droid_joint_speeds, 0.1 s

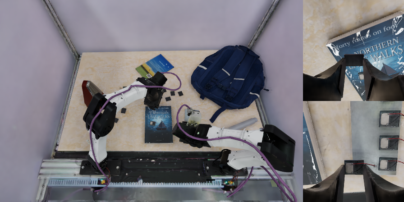R joints 65 72 35 -35 31 69, 151 -124 41, 55 1 -83, -13 -99 -10, 28. L joints -41 112 86 -47 -5 -19, 313 44 70, 27 -13 -95, -36 -93 2, 28. Camera -156 21 970, 49 3 -87, 1 -100 -3

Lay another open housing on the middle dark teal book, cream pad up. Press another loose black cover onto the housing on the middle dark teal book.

[0.00, 0.00, 0.00, 0.00, 0.00, 0.00, 0.81, -0.30, -0.26, -0.50, 0.01, -0.12, -0.62, 0.81]
